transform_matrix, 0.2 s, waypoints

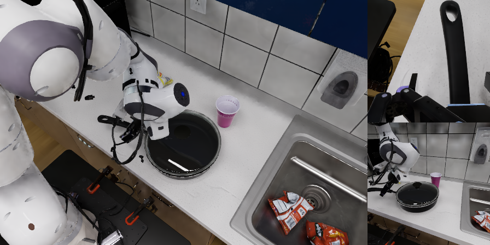R 365 107 70, -19 61 -77, 95 31 0, 87. Camera 38 -383 887, 47 33 -82, 58 -82 0
matrix: -0.238 0.951 -0.195 0.365 0.732 0.308 0.607 0.107 0.638 0.002 -0.770 0.070; gripper: 0.087

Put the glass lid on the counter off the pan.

matrix: -0.238 0.952 -0.192 0.367 0.732 0.306 0.609 0.101 0.638 0.005 -0.770 0.076
